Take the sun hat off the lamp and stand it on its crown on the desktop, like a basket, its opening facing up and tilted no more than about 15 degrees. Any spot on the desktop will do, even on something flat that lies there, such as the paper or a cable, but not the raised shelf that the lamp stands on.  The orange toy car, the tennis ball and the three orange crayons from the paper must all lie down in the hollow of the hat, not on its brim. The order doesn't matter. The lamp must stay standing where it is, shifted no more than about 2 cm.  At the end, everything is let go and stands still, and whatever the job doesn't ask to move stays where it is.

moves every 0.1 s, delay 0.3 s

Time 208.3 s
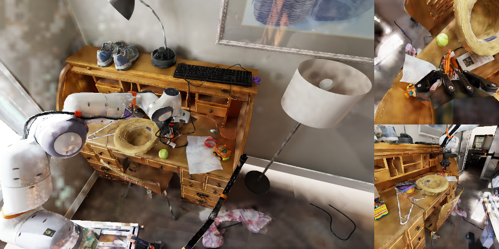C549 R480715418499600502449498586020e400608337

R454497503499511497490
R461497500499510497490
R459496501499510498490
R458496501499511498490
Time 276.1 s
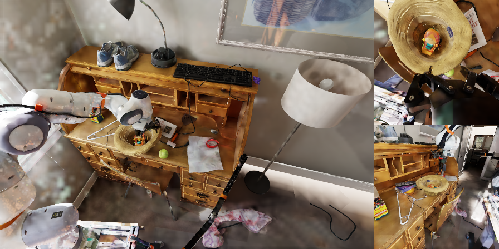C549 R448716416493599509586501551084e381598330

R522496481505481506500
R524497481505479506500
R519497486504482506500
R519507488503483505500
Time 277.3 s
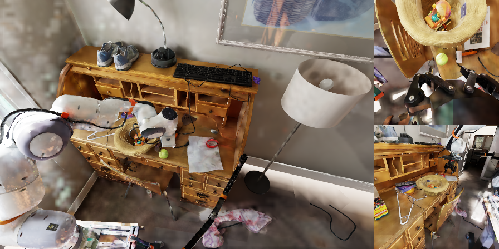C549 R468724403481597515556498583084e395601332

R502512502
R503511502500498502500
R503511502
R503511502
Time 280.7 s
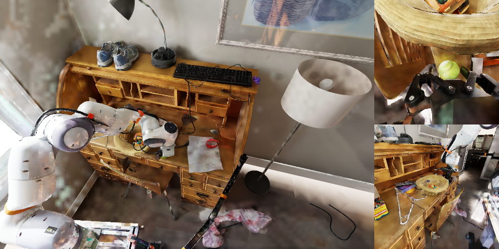C549 R462752406475596513552502585084e399616345

R505503502501501497460
R505503502501501497460
R504502501501500497460
R502502500501500498460
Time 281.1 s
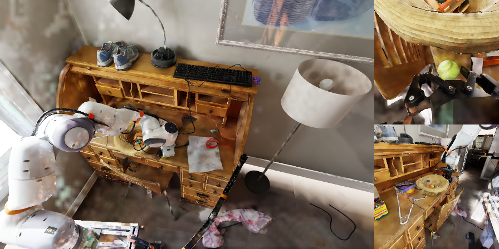C549 R462753406476596513552502585082e399616345

R501501500500500499460
R500501499500500500460
R499501498500500500460
R499501498500500500460
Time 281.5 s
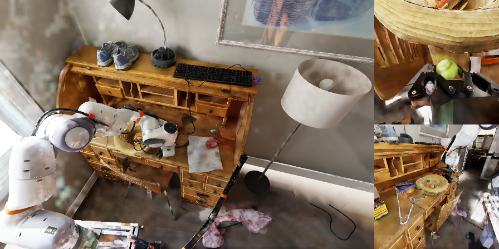C549 R463753407478597514553500585062e399617345

hold
R499501498
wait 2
R501492497
R503483496
R507468493
R509453491
R507449491
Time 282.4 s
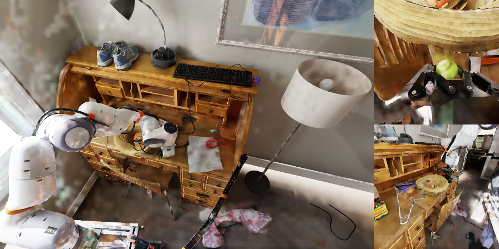C549 R463753407478597514553499585062e399616345

R502450490
R495463491498500503490
R492475491497501503490
R490484492496501503490
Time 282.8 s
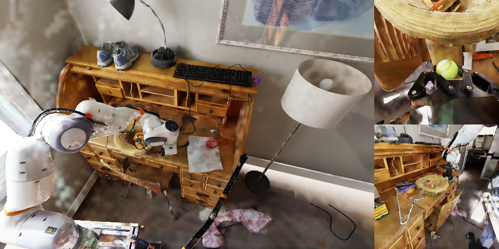C549 R469744407481597516552496585062e399613342

R491489492496501503490
R491490493496500502490
R492489493496500502490
R494489495497500502490
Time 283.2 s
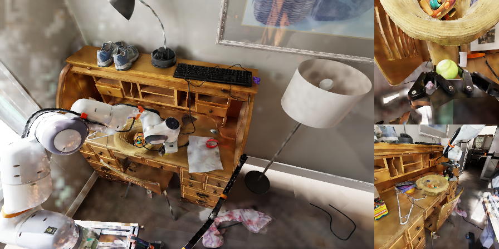C549 R469740406480596517552496585062e399610340

R495491497
R498494498
R500498498
hold
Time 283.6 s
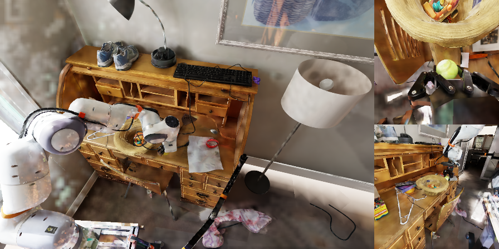C549 R467738405478597514552499585062e398609339

R500502500
R500502501
R501502502
R501501502
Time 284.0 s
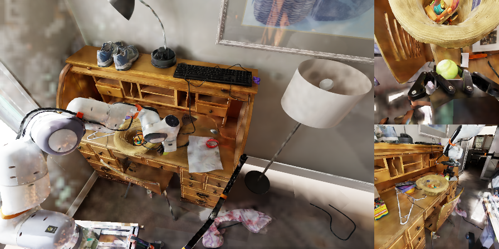C549 R466737404478597514553500585062e398608338

R501501502
R501501502
R501501502
R501501502
R502487501500498498490
R502473501499495497490
R503451501499491495490
R501433500499489494490
R492426507499486493490
R482427512499484492490
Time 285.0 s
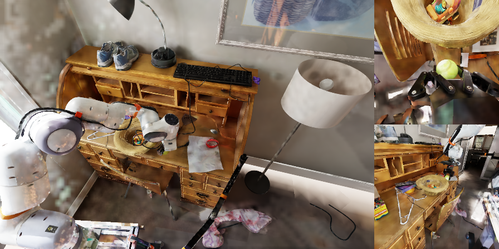C549 R467733404480597511548500588062e396606336

R471448521499484492490
R464470526498485493490
R461488528497486493490
R474499519497490495490
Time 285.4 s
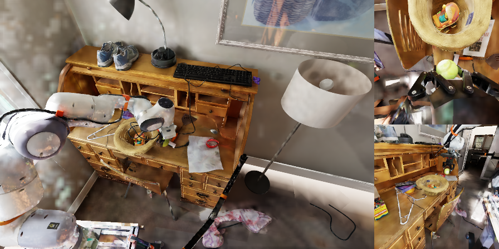C549 R464711409489599507531497595062e391599330

R476502521498491494490
R478501524499490494490
R475501531499489492490
R482501527500492493490
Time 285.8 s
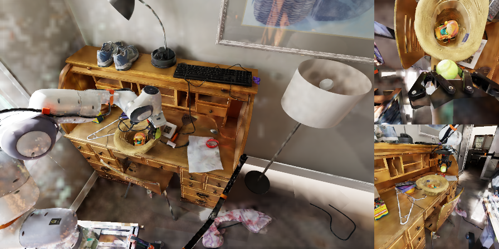C549 R453709416493600503519499598062e386597328

R480503530500491493490
R480506532500490492490
R477508535499489491490
R478520535499489492490
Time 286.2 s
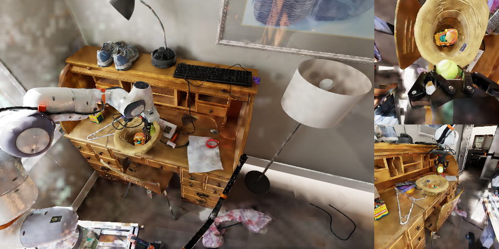C549 R444709422497600501509499600062e383598330

R481531533500490492490
R489533526500493493490
R498541518500495495490
R503544513500497496490
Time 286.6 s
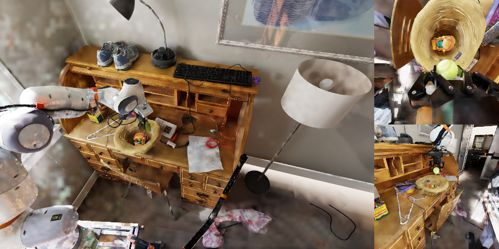C549 R436712429502600500499500600062e380600333

R506537511501498498490
R506537510
R505534510
R505531510503499501490
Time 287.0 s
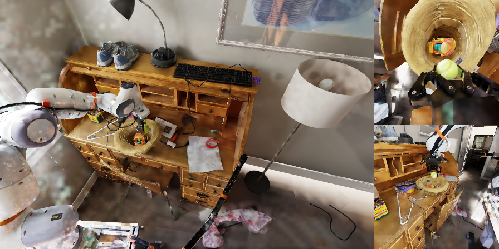C549 R435725431508600498495503600062e378605339

R504528510503499501490
R504524511503499501490
R503521511503499501490
R503518511504499501490
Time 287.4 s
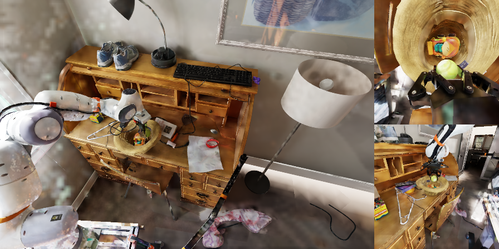C549 R435732431508600497496503600062e378609342

R503516510504499501490e508509507
R503515509503499501490
R503514508503499501490
R504513508503499501490
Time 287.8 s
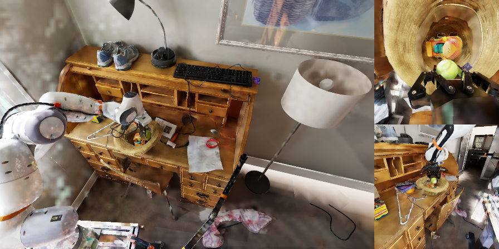C549 R435737432508600498496503600062e378611344

R503511508503499501490
R503508508503499501490
R503506508503499501490
R502505509503499501490
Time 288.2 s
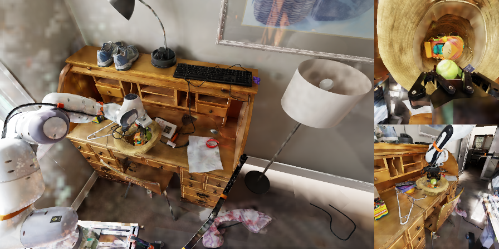C549 R435739432508600498496503600062e379612345

R502505509503499501490
R502505508503499501490
R502505507
R502504504
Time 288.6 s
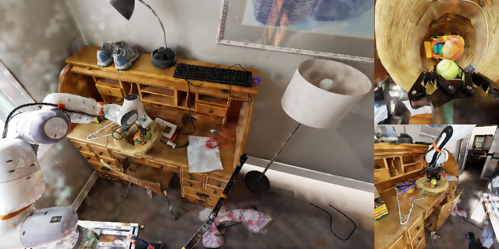C549 R435739432508600498496502600062e379612346

R501503503
hold
hold
hold
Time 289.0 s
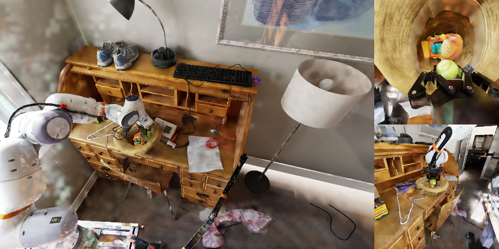C549 R436741434507600500495500600062e380613346

hold
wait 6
R499499499500500500514
R499499499500500500512
R499499499500500500512
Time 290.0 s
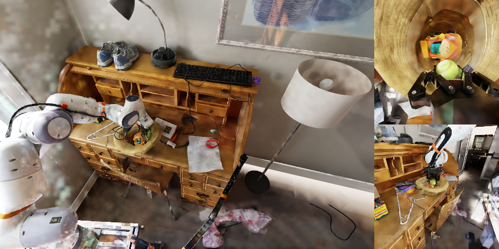C549 R436741434507600501495500600062e380614347

R499499499500500500506
hold
hold
hold
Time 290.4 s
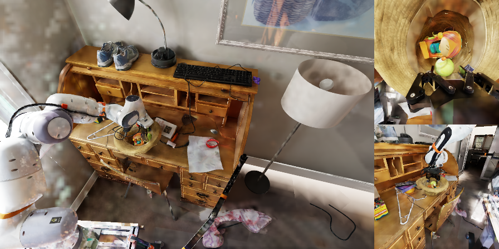C549 R436741434507600501495500600074e380614347

hold
hold
hold
hold
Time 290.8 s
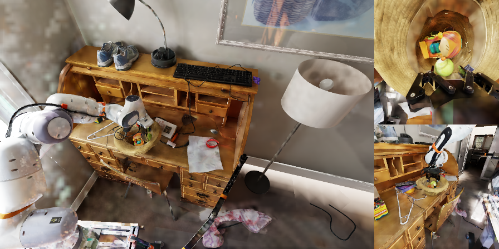C549 R436741434507600501495500600074e380613346

R500489498
R500478498
R500460498
R500446495
R500436492
R499431491497500500500
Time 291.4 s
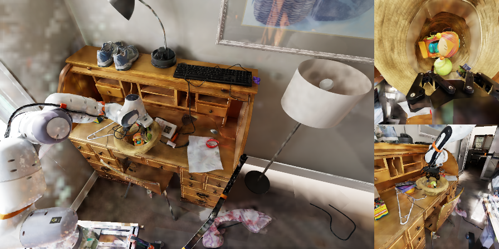C549 R436737436507600503495498600074e380611344

R500432490496501500500
R500434491496502499500
R501447492496502499500
R502458493496502498500
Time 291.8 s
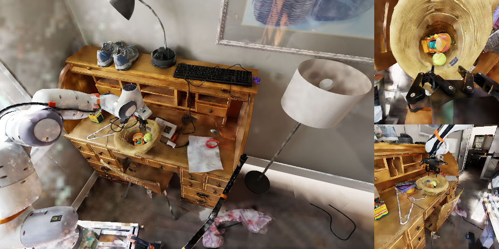C549 R436718436506600504493497600074e379604338

R503476494496502498500
R504489495496502498500
R505497495496502498500
R506499496496502497500
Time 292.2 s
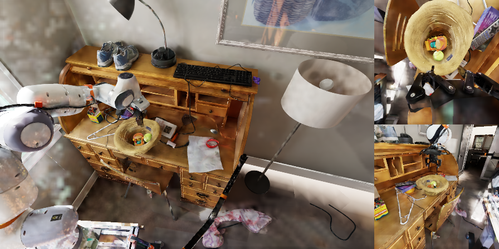C549 R435703435505600504493496600074e380599331

R506499496496502497500
R506499496496502497500
R505499498497502498500
R503499500498501498500
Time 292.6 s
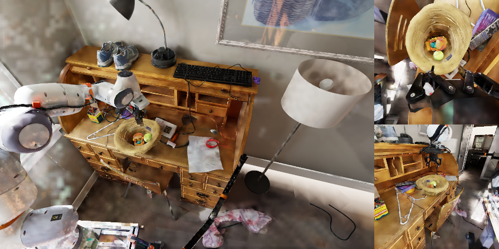C549 R435703435505600503493497600074e380598330

R503500501
R502501502
R501502502
R501502501
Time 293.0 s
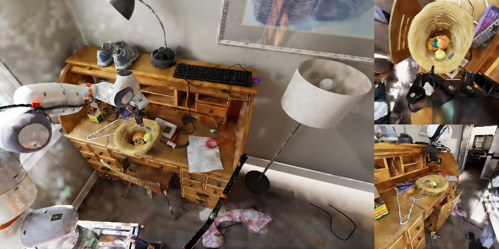C549 R436702434507600501495500600074e380599331

hold
hold
hold
hold
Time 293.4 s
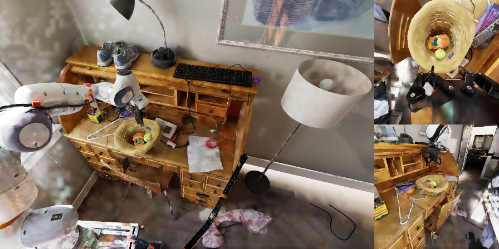C549 R436703434508600500495500600074e379599331

hold
hold
hold
hold
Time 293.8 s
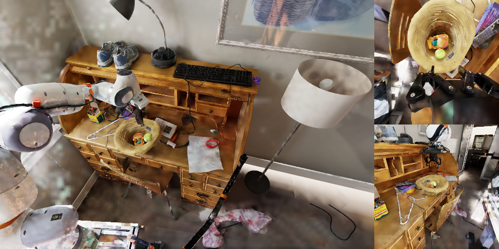C549 R436703434508600500495500600074e379599332

hold
hold
hold
hold
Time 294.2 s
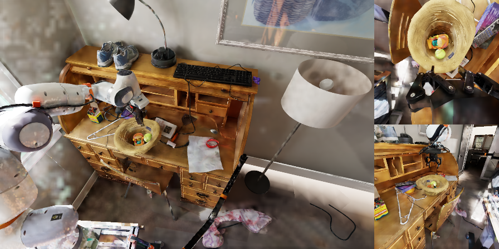C549 R436703434508600500495500600074e379599332

hold
hold
hold
hold
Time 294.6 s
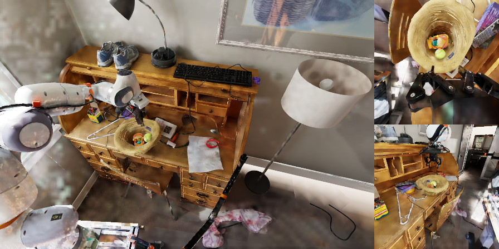C549 R436703434508600500495500600074e379599332

done
